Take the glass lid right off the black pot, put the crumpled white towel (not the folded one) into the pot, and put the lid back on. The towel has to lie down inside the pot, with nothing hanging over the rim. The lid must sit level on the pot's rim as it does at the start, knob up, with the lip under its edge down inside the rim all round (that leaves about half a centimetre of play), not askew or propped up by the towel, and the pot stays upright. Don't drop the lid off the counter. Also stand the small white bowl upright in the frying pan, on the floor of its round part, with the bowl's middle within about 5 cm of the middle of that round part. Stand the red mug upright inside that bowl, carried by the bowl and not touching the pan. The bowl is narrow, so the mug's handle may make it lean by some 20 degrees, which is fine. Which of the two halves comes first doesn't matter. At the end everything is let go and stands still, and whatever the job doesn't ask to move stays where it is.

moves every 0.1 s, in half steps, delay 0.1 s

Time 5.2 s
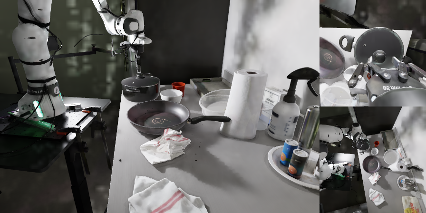C524 R466583573500600501485499599072e406451495

R504500500
hold
hold
hold
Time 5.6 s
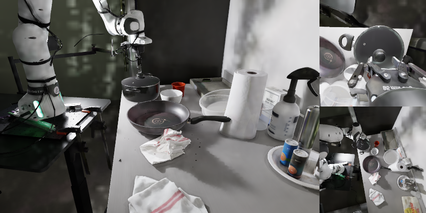C524 R466584573500600500485500599072e407451495

hold
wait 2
R504510498
R506520497
R506522497
